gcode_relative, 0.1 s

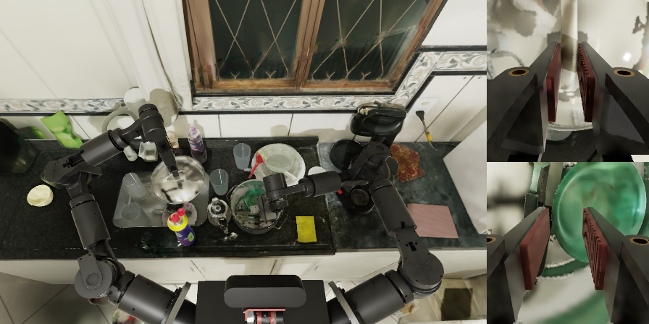R 358 -21 103, 34 12 -93, 92 16 36, 26. L 460 325 250, 0 1 -100, -90 -44 0, 12. Camera -86 34 1227, 52 1 -86, 0 -100 -1

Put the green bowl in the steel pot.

T1 G91 G1 X0.7 Y-0.5 Z5.4 A0.0 B0.0 C0.0 S32.0
T2 G91 G1 X0.0 Y0.0 Z0.0 A0.0 B0.0 C0.0 S0.0
